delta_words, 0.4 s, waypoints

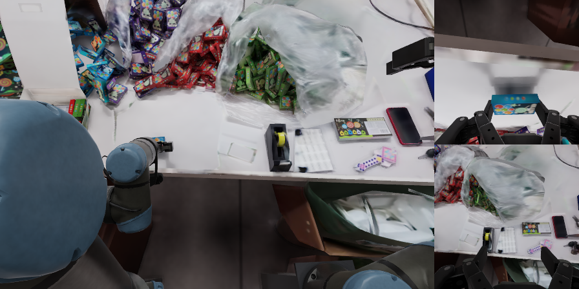R 358 314 320, -1 88 47, 100 -1 4, 88. L -193 713 361, -7 84 54, -99 0 -12, 74. Camera 747, 2 89 46, 100 -2 0

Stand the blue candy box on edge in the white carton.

R open 1 L left 100 up 40 away 10 tipnear 23 ccw 24 tipright 8 open 1
